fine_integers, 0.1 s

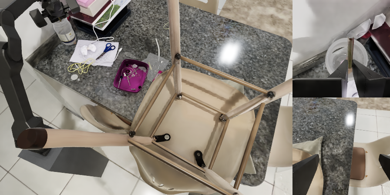R 348 -391 277, 76 2 -65, 2 -100 0, 86. L 494 594 147, 34 47 -82, 82 -57 1, 5. Camera 21 -10 648, 43 17 -89, 36 -93 0
34763,-39088,27706,-28482,-362,-13080,8600,49448,59448,14659,-24419,-12888,-7858,482

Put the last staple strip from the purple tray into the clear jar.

34761,-39088,27713,-28471,-350,-13093,8600,49457,59455,14797,-24463,-13014,-7724,1739
